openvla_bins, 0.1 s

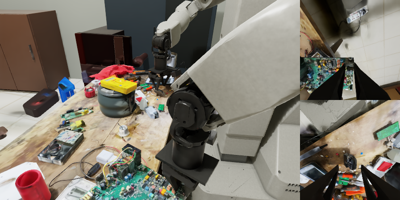R 50 -70 927, 1 87 49, -67 37 -64, 58. L 70 189 405, 0 88 48, 80 29 -53, 22. Camera 451, 0 -87 -49

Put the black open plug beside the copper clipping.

126 132 132 128 124 128 167 128 128 128 128 128 128 0
